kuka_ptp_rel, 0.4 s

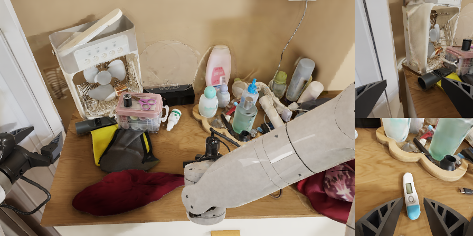R joints 34 -71 -52 -128 153 -32 -67, 424 -134 18, 71 -24 -67, -18 -97 17, 31. L joints 94 -83 -124 -128 6 48 -54, 461 313 100, 93 -24 -28, -25 -97 -1, 90. Camera 31 -14 661, 65 -2 -76, -2 -100 1

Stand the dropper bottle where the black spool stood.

R: PTP_REL {A1 0.15, A2 -0.81, A3 1.41, A4 0.19, A5 -2.55, A6 -4.27, A7 1.06}
R: GRIP(31.8)
